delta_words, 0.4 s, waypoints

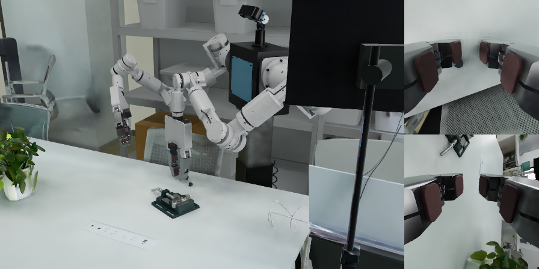R -345 692 1816, 20 51 -84, -23 -81 -54, 38. L -106 870 1821, 1 100 0, -59 1 81, 41. Camera 885, 0 34 94, 100 0 0

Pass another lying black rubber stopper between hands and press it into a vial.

R right 0 close 1 L right 8 up 8 away 6 tipaway 0 close 1
